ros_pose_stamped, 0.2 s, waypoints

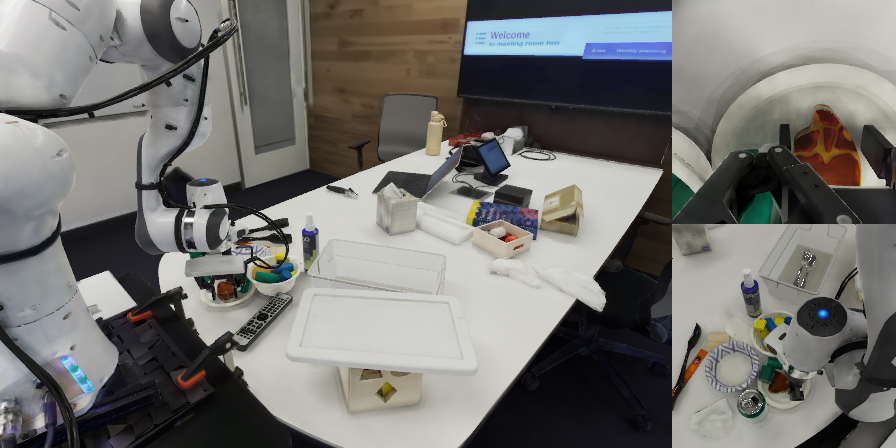R 383 223 12, 5 7 -100, -78 62 1, 56. Camera 0 -570 635, 65 62 -44, 69 -73 -1
pose: {position: {x: 0.3826, y: 0.2229, z: 0.0116}, orientation: {x: -0.434, y: 0.900, z: 0.020, w: 0.035}}
gripper: {position: 0.0556}

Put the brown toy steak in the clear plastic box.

pose: {position: {x: 0.3836, y: 0.2258, z: 0.0105}, orientation: {x: -0.435, y: 0.899, z: 0.017, w: 0.039}}
gripper: {position: 0.0554}
